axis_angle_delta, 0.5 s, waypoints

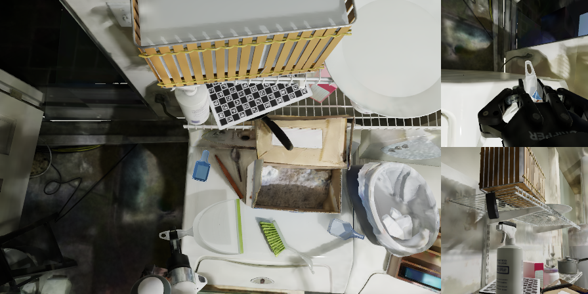R 340 240 138, 63 29 -72, 74 6 67, 32. Camera 486 82 1202, 16 1 -99, 6 -100 0

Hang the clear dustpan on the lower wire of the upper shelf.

position: 4.9 7.1 20.2; rotation: 0.92 -0.29 0.26 31.1; gripper: 0.0
